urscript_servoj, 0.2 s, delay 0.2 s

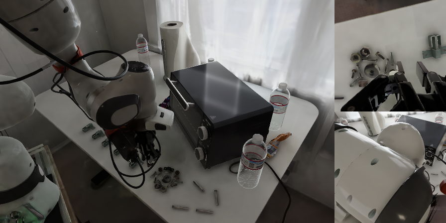R joints -85 11 66 -161 -29 161 5, 341 -61 59, -6 4 -100, -8 100 4, 27. Camera 190 -541 647, 35 70 -62, 86 -51 -9
servoj([-1.4771, 0.1957, 1.1522, -2.8103, -0.5124, 2.8150, 0.0926])
rq_move(177)

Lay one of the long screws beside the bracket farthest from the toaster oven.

servoj([-1.4839, 0.2873, 1.0309, -2.6408, -0.4725, 2.6531, 0.1457])
rq_move(179)
